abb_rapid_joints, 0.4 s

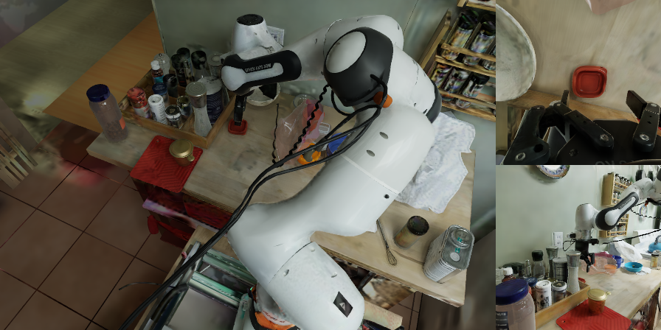R joints -23 48 61 -111 -48 129 -47, 505 347 68, -5 9 -99, -95 -30 2, 85. Camera -193 -16 878, 53 25 -81, 43 -90 0
MoveAbsJ [-22.6,48.2,60.7,-111.1,-47.8,129.2,-46.8], vmax, fine, tool0;
g_MoveTo 85.3;

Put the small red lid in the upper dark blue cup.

MoveAbsJ [-19.2,49.7,58.0,-109.1,-50.3,130.5,-44.1], vmax, fine, tool0;
g_MoveTo 85.6;
